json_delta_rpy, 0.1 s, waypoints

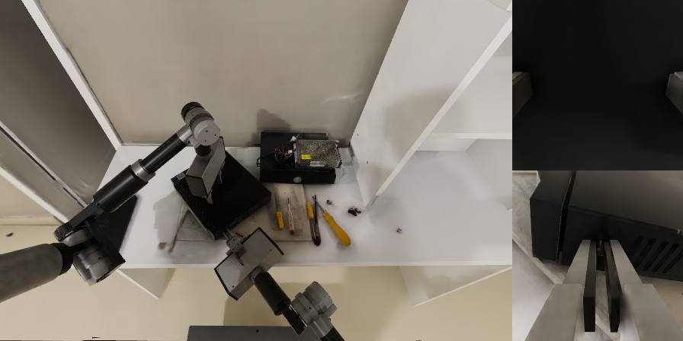R 441 84 36, 77 52 -38, 62 -74 26, 4. L 574 133 61, 0 -2 -100, 97 -25 1, 71. Base. Camera 146 -1 684, 63 1 -78, 1 -100 0

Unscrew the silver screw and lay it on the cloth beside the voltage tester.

{"right": {"position": {"x": 0.2, "y": -0.1, "z": 0.2}, "rotation": {"roll": -9.9, "pitch": -8.3, "yaw": 1.1}, "grip": 0.00}, "left": {"position": {"x": -2.1, "y": 0.5, "z": -1.9}, "rotation": {"roll": 0.0, "pitch": 0.7, "yaw": 0.3}, "grip": 0.88}, "base": {"forward": -0.2, "left": 0.1, "turn_left": 0.0}}
